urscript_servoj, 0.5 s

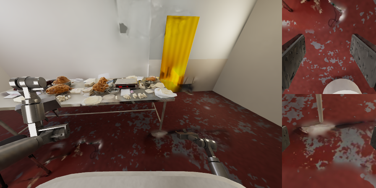R joints 110 -76 -85 -78 17 52 -9, 606 -445 -240, 73 -2 -68, -1 -100 2, 94. L joints -141 -72 82 -102 2 142 -21, 491 678 118, 19 17 -97, 66 -75 0, 51. Torso joints 114. Base. Camera 53 -1 573, 87 0 -50, 0 -100 0
servoj([1.9132, -1.3321, -1.4807, -1.3529, 0.2941, 0.9086, -0.1634]) # right
rq_move(1) # right
servoj([-2.4573, -1.2648, 1.4302, -1.7852, 0.0362, 2.4731, -0.3699]) # left
rq_move(116) # left
set_torso([0.114])
set_base([0.000, 0.000, 0.0000])

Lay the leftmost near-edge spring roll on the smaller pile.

rq_move(120) # left
set_base([0.024, -0.007, -0.0403])
